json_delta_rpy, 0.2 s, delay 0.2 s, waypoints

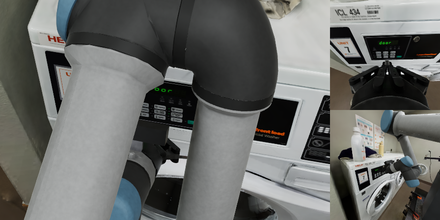R 472 94 -114, 77 -4 -63, -5 -100 0, 1. Camera 10 -24 782, 50 10 -86, 17 -98 -1

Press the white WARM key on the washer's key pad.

{"arm": {"position": {"x": 8.4, "y": 5.5, "z": -35.9}, "rotation": {"roll": -0.4, "pitch": -0.8, "yaw": 1.0}, "grip": 0.00}}
